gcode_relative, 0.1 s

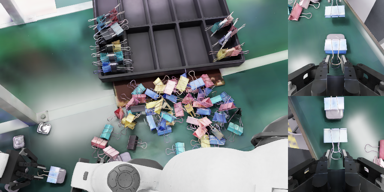R 257 238 57, 16 36 -92, 90 -43 -1, 23. L 333 408 45, -22 -52 -82, -90 43 -2, 22. Camera 158 89 936, 36 -10 -93, -27 -96 0

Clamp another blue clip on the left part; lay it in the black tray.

T1 G91 G1 X0.9 Y2.1 Z-3.8 A0.0 B0.0 C0.0 S0.2
T2 G91 G1 X0.0 Y0.0 Z0.0 A0.0 B0.0 C0.0 S0.0
